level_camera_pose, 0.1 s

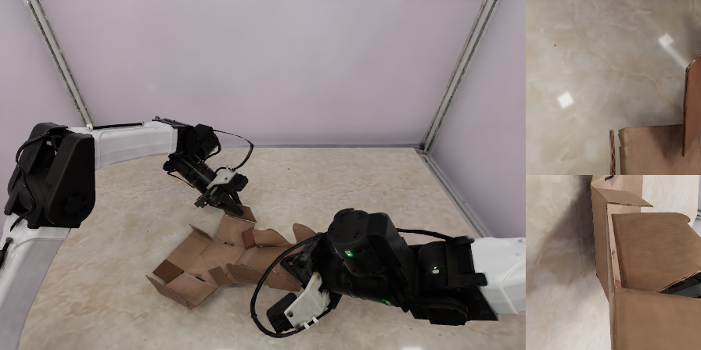R 43 441 279, -65 57 50, -49 -82 29, 1. L -58 500 459, 72 62 -31, -49 13 -86, 1. Camera 580, 0 65 76, 100 0 0
R511610320435557550451418529001 L485625365572562469451513414001

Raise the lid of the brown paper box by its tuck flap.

R511610319434556550451418529000 L485625364571563469451513414000
